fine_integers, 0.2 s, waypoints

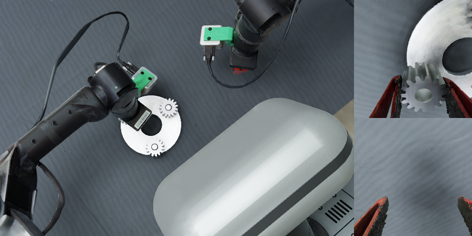R 313 -237 99, 5 5 -100, 68 -73 0, 68. L 378 28 45, 1 1 -100, -97 -22 -1, 42. Camera 166 62 1037, 13 -11 -98, -64 -77 0
31265,-23747,9898,-28988,-11403,-948,6839,37802,2806,4452,-24497,19486,12,4203

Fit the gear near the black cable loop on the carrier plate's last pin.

31272,-23744,9891,-28989,-11403,-948,6866,37617,2800,4164,-24501,19591,7,2366
